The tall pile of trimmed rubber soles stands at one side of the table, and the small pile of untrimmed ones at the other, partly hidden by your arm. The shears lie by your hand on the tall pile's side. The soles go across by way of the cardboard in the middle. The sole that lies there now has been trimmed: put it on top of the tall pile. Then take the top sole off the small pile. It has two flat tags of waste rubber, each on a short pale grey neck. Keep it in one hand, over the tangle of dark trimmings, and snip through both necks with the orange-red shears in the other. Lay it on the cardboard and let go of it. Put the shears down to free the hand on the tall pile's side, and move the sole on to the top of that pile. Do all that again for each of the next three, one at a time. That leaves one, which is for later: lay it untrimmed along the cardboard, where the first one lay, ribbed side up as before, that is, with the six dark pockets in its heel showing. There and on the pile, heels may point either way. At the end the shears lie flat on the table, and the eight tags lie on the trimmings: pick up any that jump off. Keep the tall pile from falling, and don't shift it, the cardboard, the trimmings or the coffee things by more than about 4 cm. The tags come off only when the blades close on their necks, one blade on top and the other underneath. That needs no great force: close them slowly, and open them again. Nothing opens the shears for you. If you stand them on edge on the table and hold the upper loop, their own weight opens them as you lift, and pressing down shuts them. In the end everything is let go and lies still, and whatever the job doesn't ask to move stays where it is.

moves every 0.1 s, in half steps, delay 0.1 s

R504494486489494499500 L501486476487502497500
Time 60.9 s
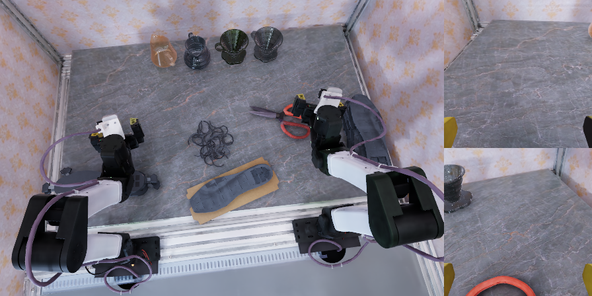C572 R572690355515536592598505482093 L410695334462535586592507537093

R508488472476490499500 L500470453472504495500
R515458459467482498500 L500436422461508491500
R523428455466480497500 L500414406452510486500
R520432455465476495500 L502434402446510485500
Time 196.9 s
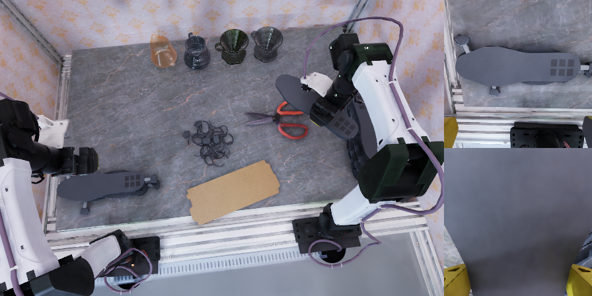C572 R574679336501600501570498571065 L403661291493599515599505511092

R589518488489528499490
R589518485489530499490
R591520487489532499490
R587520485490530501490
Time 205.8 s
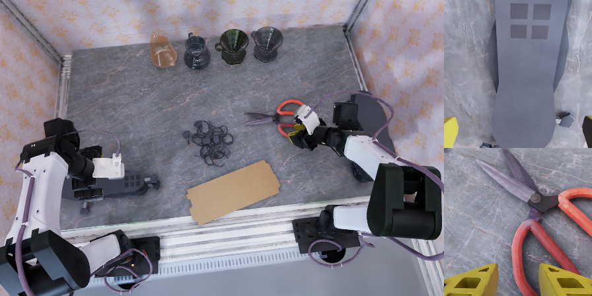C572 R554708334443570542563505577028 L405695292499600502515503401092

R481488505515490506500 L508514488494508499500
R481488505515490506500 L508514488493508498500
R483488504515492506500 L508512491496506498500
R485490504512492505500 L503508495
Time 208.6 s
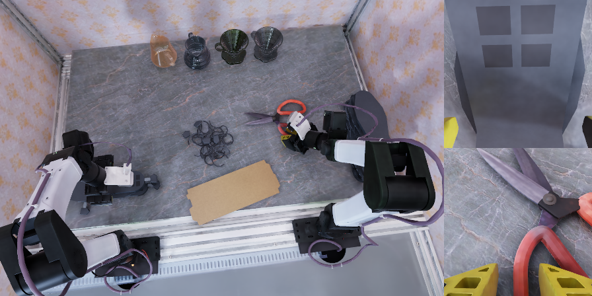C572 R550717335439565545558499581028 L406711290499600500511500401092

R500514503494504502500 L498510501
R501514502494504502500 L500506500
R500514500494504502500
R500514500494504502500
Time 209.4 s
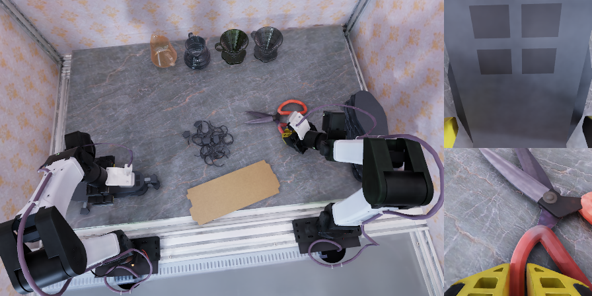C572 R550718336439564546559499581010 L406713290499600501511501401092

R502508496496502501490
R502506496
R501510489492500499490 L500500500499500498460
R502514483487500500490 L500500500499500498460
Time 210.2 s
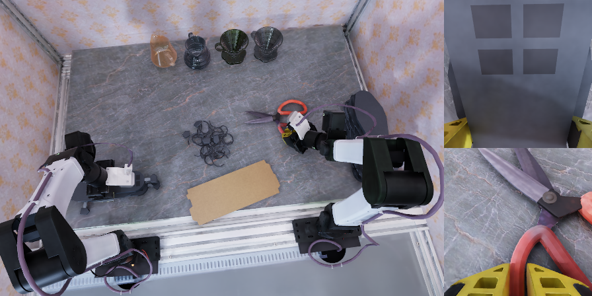C572 R550718336439565545560500580010 L406713290499600500511501401066

R500456482489500499490 L510478471486500496490
R497440500501498502490 L506456479489500496490
R497422521514498501490 L504436492496500498490
R496426527515496503490 L500432503
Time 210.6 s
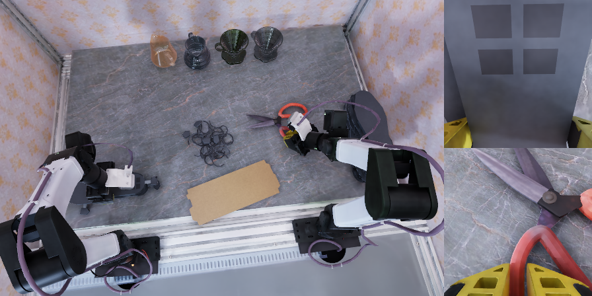C572 R550716332440569540561507579010 L407712288501600496511496401066

R496430529520496502490 L498440504504500502490
R494440531520494502490 L500454500
R495444528520494502490 L502460499503500500490
R496444529521494503490 L498458504
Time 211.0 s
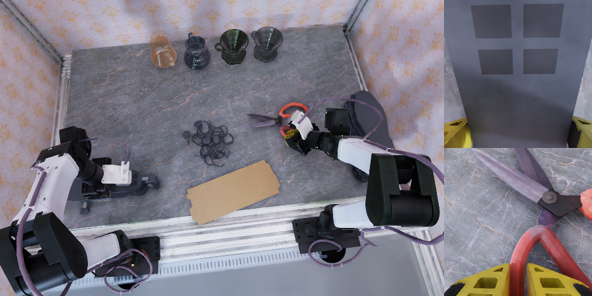C572 R551714332441570539562508578010 L407707289500600497511497401066

R496442532523494502490 L496456508507500502490
R494446531523496502490 L498460507507500502490
R494462521517494502490 L500466503
R495484507508496504490 L500470500
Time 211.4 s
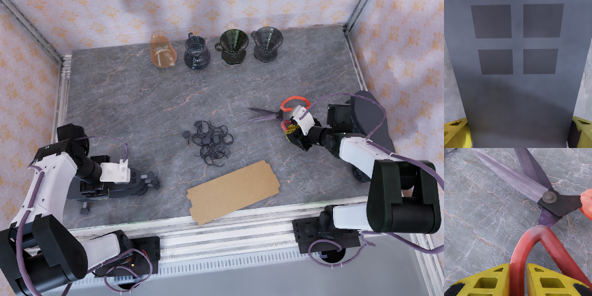C572 R551708335441567544562503579010 L406704290500600498511498401066

R496496501504496502490 L500472500
L500472500
L500472500
L500476500
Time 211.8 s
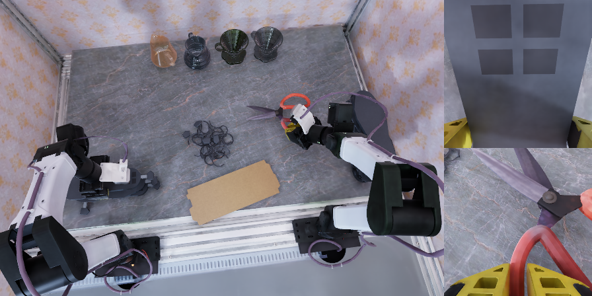C572 R550707336440566545561502580010 L406704290500600498511498401066

L502486499
L500496497
hold
hold
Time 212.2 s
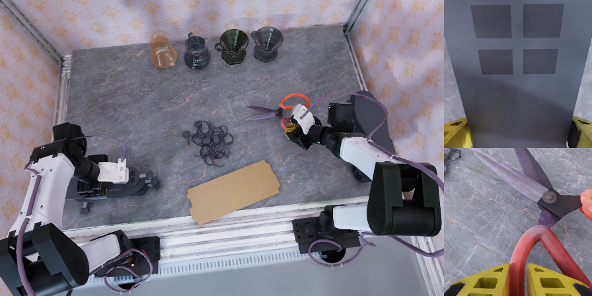C572 R550707336439566544560501580010 L406701290499600499511500401066

hold
hold
R496498485484504500490 L513498500500504500490
R491494471470508499490 L527498495500508500490
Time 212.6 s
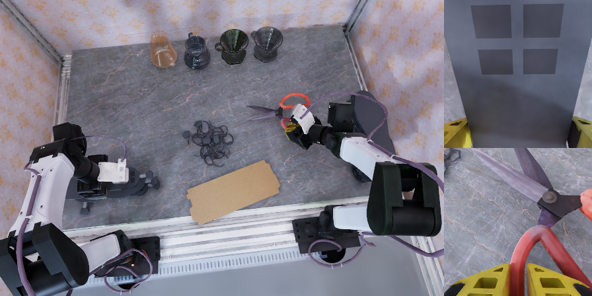C572 R550706336439566545560501580010 L406701290499600499511499401066

R481474461456514500490 L547496494500514500490
R474456459448520500490 L559494490500516500490
R474446459442526499490 L565498485497516500490
R479450453435530497490 L566502479494514499490
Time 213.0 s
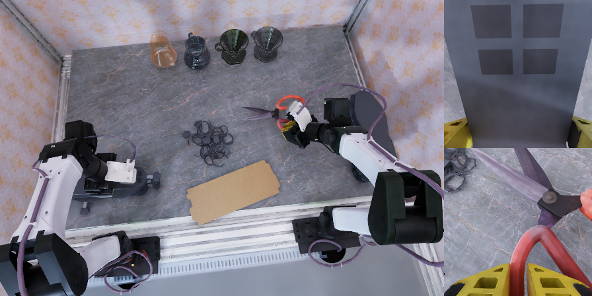C572 R545701333439570537561512579010 L414699292499600502502502400066

R484458446429532496490 L565506477493514501490
R485464442425532495490 L565506477493512501490
R485462445427532493490 L563506479496512501490
R485464448427532493490 L561506480496512501490
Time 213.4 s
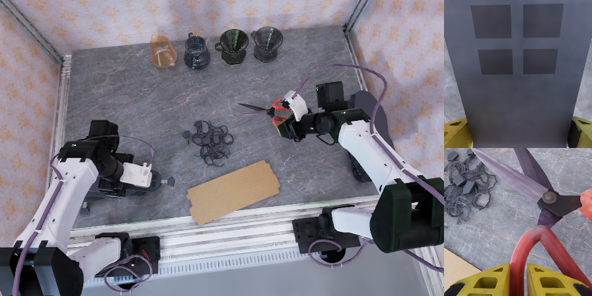C572 R539690331440575526567530568010 L425697291499600502490502401066

R485470450425532492490 L558504483497512503490
R486478449423530492490 L560504484497512503490
R488482448421530490490 L559504487498512501490
R486480446421530490490 L559504493500512503490
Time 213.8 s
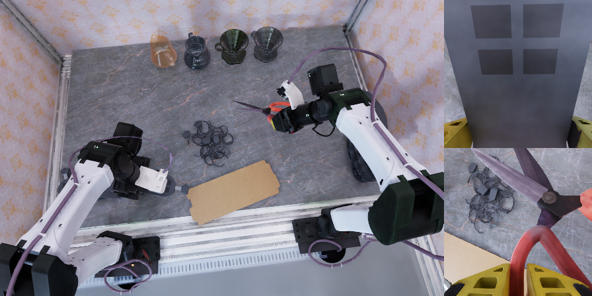C572 R534681329440579514572545552010 L436697289499600501479501402066

R486482446421530490490 L560504497500512503490
R484484446421528493490 L562504500500512503490
R484484446420528494490 L561508498498512504490
R482484444418526493490 L561508501498512504490
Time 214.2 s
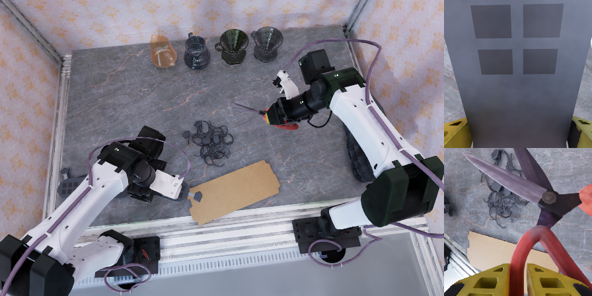C572 R529675328441581500577556532010 L447697287500600502469501405066

R481486443418526493490 L561508501501512504490
R481488443418526493490 L562508503501514504490
R483496442414526494490 L564510504503514503490
R483500442414526494490 L566510507503514503490
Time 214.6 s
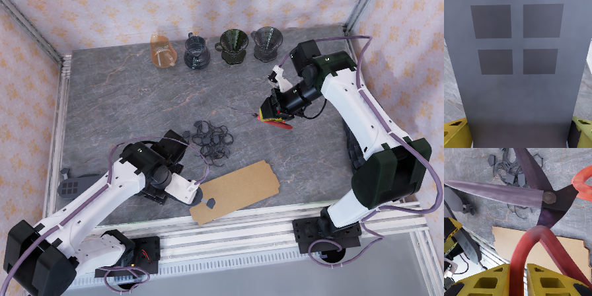C572 R525672328439578487577562510010 L458696286499600501460500409066

R481502443412526495490 L566514507504514502490
R479498444412524495490 L567516509504514502490
R481502449421520493490 L569518510506514501490
R484508453427516491490 L571520514506516501490
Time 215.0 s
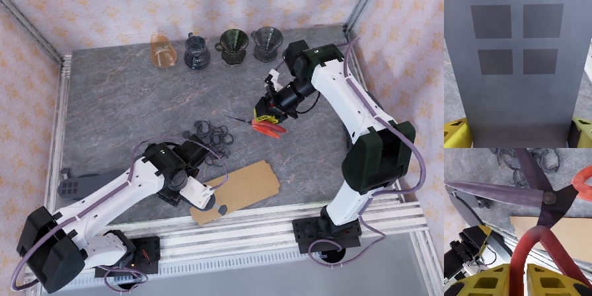C572 R520673326435571473576564487010 L468697285498600499451499413066

R486518452439508486490 L573522512507516499490
R487522453447500487490 L573522512507516499490
R487526453454494486490 L574524511507516499490
R488528455457492486490 L576524513507516499490
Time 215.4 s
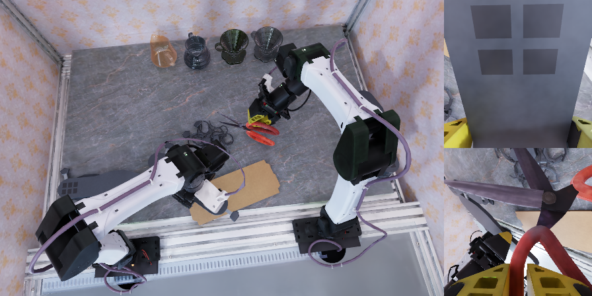C572 R516677326435568465576562478010 L478698284497600499442498418066

R491526455460490486490 L574524511506518501490
R494524455464490488490 L573524509506518501490
R500514456467492488490 L568524516504516502490
R504508455467494488490 L562524521504516502490
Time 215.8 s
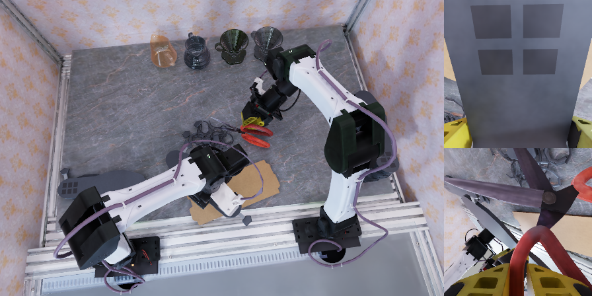C572 R513681326437567460577561480010 L489700284497600500435498424066

R507506458468498490490 L553520542504512502490
R508504460468498493490 L545518557503510503490
R511504460469500497490 L540516560502508506490
R512506459470500499490 L535518557501506507490
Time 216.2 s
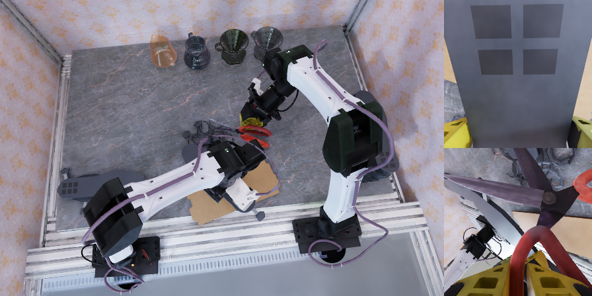C572 R512682326437566459577561482010 L500700289500600502432501427066

R512508459469500497490 L511522538499504508490
R514512457470500499490 L509522521499504508490
R517512457470500499490 L514520507498504510490
R517510457471500496490 L515520506499504508490
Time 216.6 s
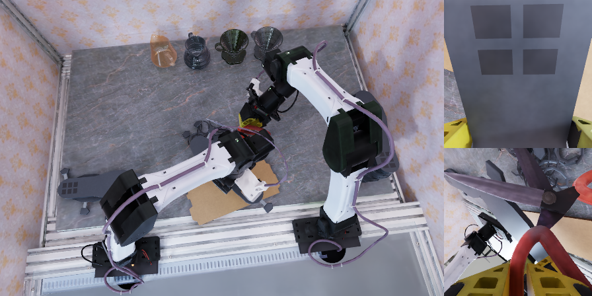C572 R511682326435564459574565484010 L505700294500600502432502427066

R519508458469502494490 L517522502501504507490
R521508456469502494490 L513524494499504508490
R522508458469502494490 L519522495499504508490
R522508458470502492490 L520524496501502507490
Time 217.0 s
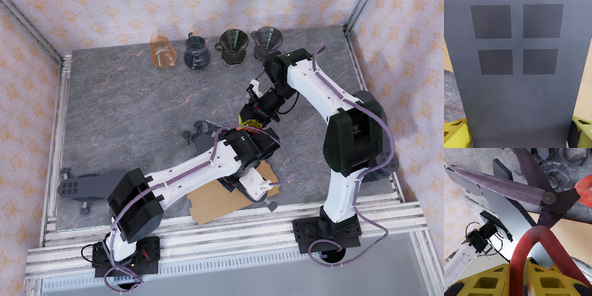C572 R511683325433562458572568485010 L508700295500600503431502428066

R522506458470502492490 L509524498501500507490
R522506458471502490490 L507524496499500508490
R524506457470502492490 L509524498501500507490
R524506457470502489490 L516524497501500507490
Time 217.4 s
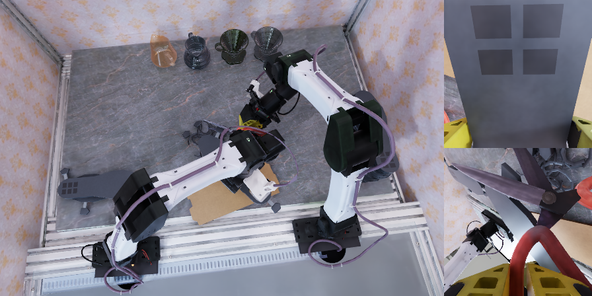C572 R511683325432560458570570486010 L511700294500600502430502428066

R523506455470502489490 L516522497
R522504458471502487490 L513520500
R521502459471502487490 L510518502
R519502461473502486490 L508516504
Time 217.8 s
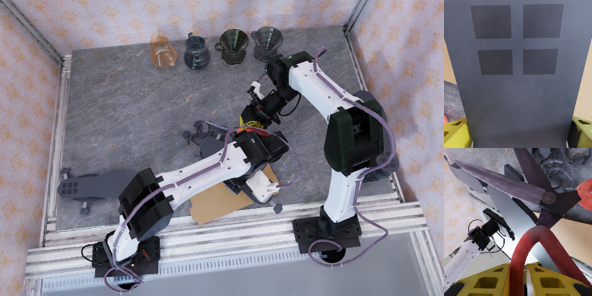C572 R512684325431559458569570484010 L512701293498600501431500428066

R519502461473502486490 L508516506
R518500462476500486490 L508516506
R517498465476500486490 L508514506
R517496467478500487490 L506508508
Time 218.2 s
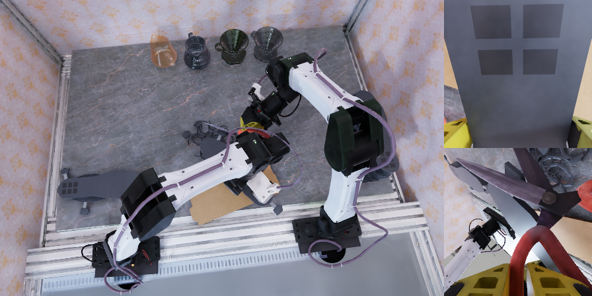C572 R512684324431558457570570483010 L512702293497600501431498428066

R514496470480500488490 L506506508
R510496478485500492490 L505506506
R507496484489500493490 L505504506
R504496492493500498490 L501504502
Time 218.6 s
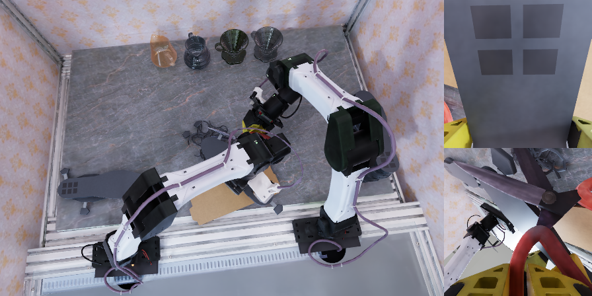C572 R514684321434558452573565478010 L513702294497600503431500428066

R500496497 L500504497
R497496500 L497504497
R495498504 L497504497
R495498504 L497504497
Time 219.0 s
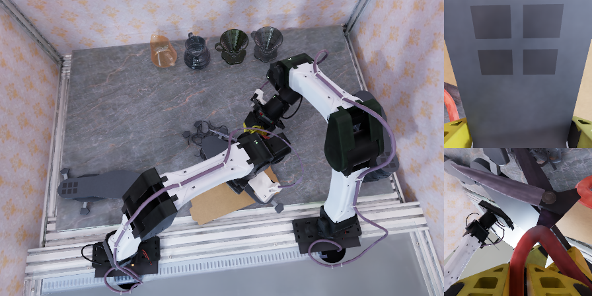C572 R515684319435558451574563476010 L513702294498600503431501428066

R495498504 L496504498
R495498504 L496504498
R495498504 L496502498
R495498504 L496502498
R495498504 L496502498
R495498504 L496502498
R495498507504502507490 L496502498
R494498508504502515490 L496502498
R497500505507502520490 L496502498
R501506504509502524490 L494502499
R505508503513500525490 L496500501
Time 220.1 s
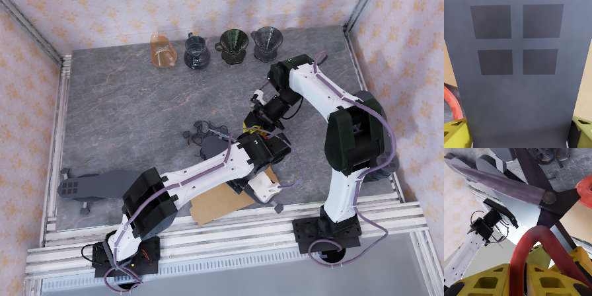C572 R514684319432554451570566474010 L513702294497600503430500428066

R507506502516500526490 L496498501
R508502501517498527490 L497498503
R510502499519498526490 L497498503
R513502500519498526490 L497496503
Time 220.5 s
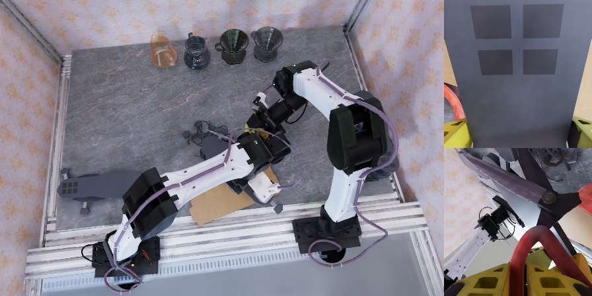C572 R515685319425546453562574474010 L513703294497600503430500428066

R513502500519498526490 L498496501
R512504498519498523490 L498496501
R512504498519496523490 L498496501
R510506499519496520490 L498496501
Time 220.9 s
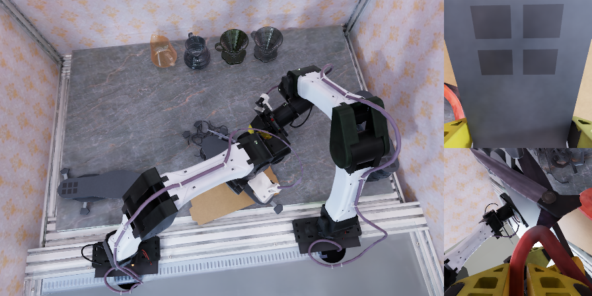C572 R517686318420539455553581477010 L513703294497600503430500429066

R510508499517496520490 L498496501
R508508501514498517490
R508508501511498517490
R506510501508500516490 L500496497
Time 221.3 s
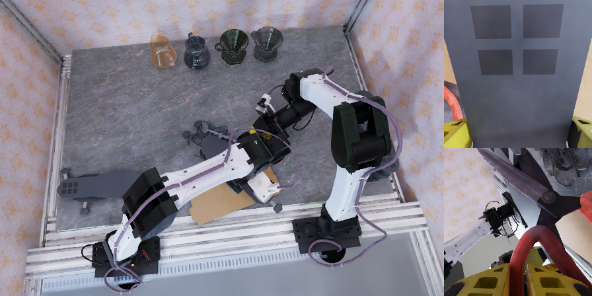C572 R518687318418537456548586483010 L513703295497600504430500429066

R504510502508500516490 L500496497
R504510502507500518490 L502498496
R504510502506500516490 L502498496
R504510502506500516490 L502498496
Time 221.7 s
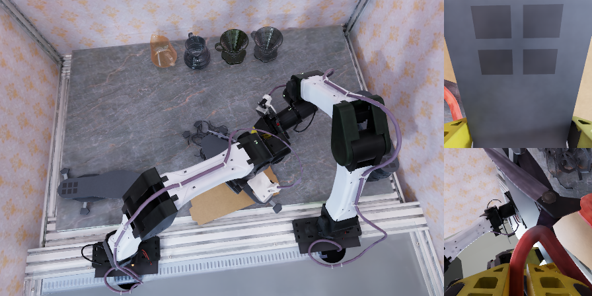C572 R518688318417533456543589485010 L512702295496600504430500429066

R504508502506500516490 L505498496
R504510502506500516490 L505498496
R504512502507500515490 L502500496
R503512500507500515490 L502500496
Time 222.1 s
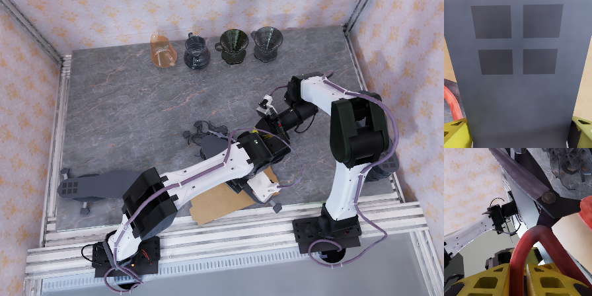C572 R519688318415530456539591486010 L512702295496600504430500429066

R503516500509500514490 L502502496
R501514502509500511490 L502502496
R500514503508500509490 L502502496
R500512503506500508490
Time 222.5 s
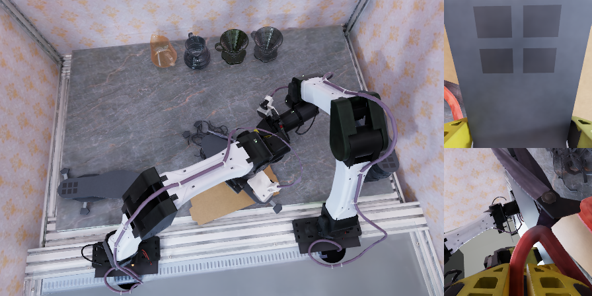C572 R519688317414527457536592487010 L513702294498600502430500429066

R500514503504500505490 L497500503
R501514502 L497500505
R501514502 L495500507
R501514502 L495500507
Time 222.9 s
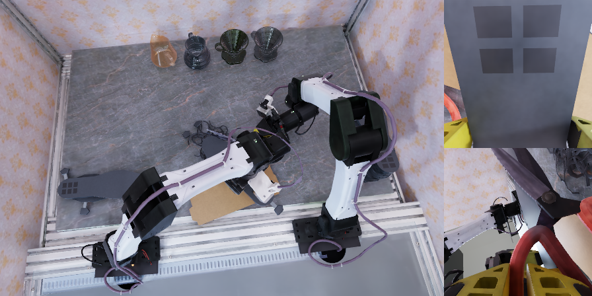C572 R519688318414526457534593489010 L513702294498600501430499429066

R503512500 L495500507
R503510500 L495500507
R504508499 L495500507
R504508499 L497500505
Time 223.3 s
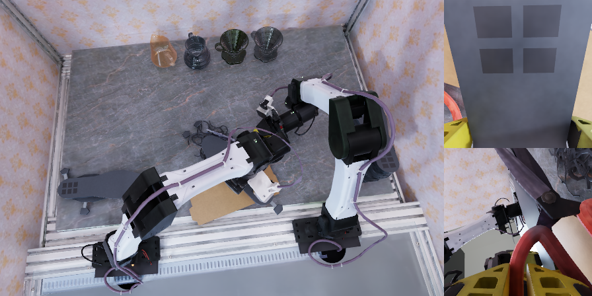C572 R519689318413525458532594488010 L513702294498600502430500429066

R504508499
R504508499
R503508500
R503506497
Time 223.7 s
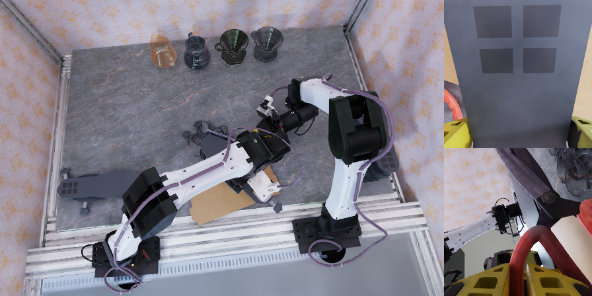C572 R519689318413525458532594488010 L513702294497600503430500428066

R503506497
R503504497
R503504497
hold
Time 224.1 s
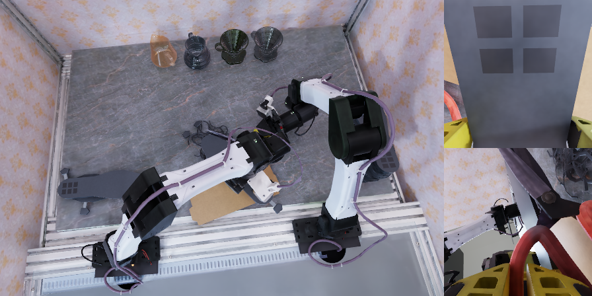C572 R519690318413525458532594489010 L513702294497600503430500428066

hold
hold
hold
hold
